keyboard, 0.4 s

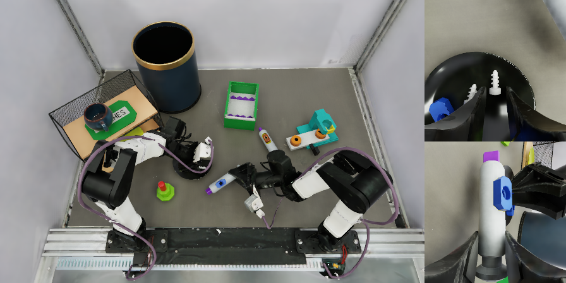R 45 912 364, -94 34 -2, -33 -90 28, 32. L -78 941 418, 70 71 -5, -7 1 -100, 27. Camera 965, -3 87 48, 100 3 0

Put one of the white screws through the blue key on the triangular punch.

R> x32 L> a1 f1 w1 x27
